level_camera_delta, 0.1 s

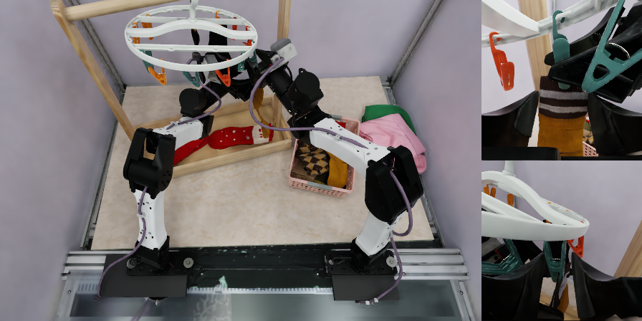R 8 556 625, -58 -34 74, 81 -11 58, 39. L 15 606 626, 81 -49 32, 36 -2 -93, 71. Camera 955, -4 88 48, 100 4 0

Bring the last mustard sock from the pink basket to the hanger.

R521500474501496501501 L501503501499500501514
